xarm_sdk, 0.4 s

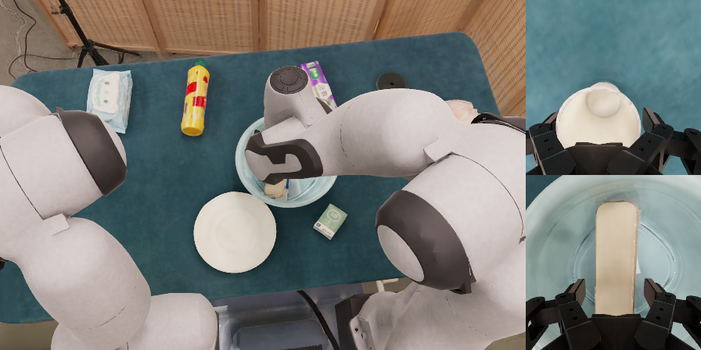R 410 -25 91, 0 0 -100, -23 -97 0, 66. L 407 510 55, -2 -1 -100, -88 47 1, 83. Camera -28 49 1065, 37 -2 -93, -7 -100 0
right.set_servo_cartesian([409.8, -25.0, 91.5, -179.9, -0.1, -13.0])
right.set_gripper_position(657)
left.set_servo_cartesian([407.4, 510.0, 54.9, 179.4, -1.0, -117.8])
left.set_gripper_position(830)

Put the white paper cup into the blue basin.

right.set_servo_cartesian([395.0, -64.1, 172.8, -180.0, 0.0, -13.0])
right.set_gripper_position(845)
left.set_servo_cartesian([407.9, 501.9, 57.2, 180.0, -0.1, -116.7])
left.set_gripper_position(700)
